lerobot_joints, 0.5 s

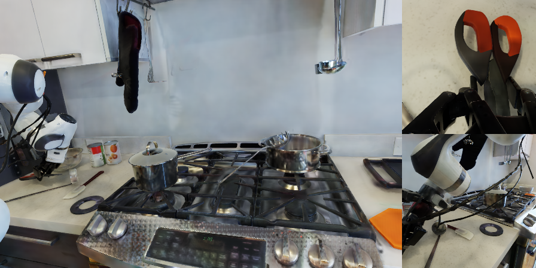R joints 33 28 24 -108 45 149 83, 622 -343 35, 59 25 -77, 37 -93 -2, 40. Camera -593 -25 438, 61 -74 -26, -79 -61 -10
{"j1.pos": 32.5, "j2.pos": 28.3, "j3.pos": 24.4, "j4.pos": -108.3, "j5.pos": 44.9, "j6.pos": 148.7, "j7.pos": 83.1, "grip.pos": 45}

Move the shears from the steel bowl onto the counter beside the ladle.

{"j1.pos": 30.7, "j2.pos": 29.5, "j3.pos": 26.0, "j4.pos": -109.8, "j5.pos": 47.7, "j6.pos": 151.4, "j7.pos": 77.4, "grip.pos": 0}
